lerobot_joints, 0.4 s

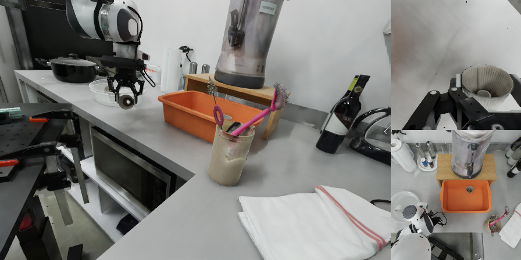R joints -11 26 33 -143 -44 158 -10, 379 221 62, -1 -3 -100, -95 30 0, 61. Camera 318 -512 299, 43 80 -42, 90 -41 14
{"j1.pos": -10.7, "j2.pos": 25.9, "j3.pos": 33.3, "j4.pos": -142.9, "j5.pos": -44.2, "j6.pos": 158.1, "j7.pos": -10.3, "grip.pos": 69}

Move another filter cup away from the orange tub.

{"j1.pos": -6.7, "j2.pos": 31.0, "j3.pos": 28.9, "j4.pos": -139.1, "j5.pos": -48.5, "j6.pos": 160.6, "j7.pos": -9.4, "grip.pos": 23}
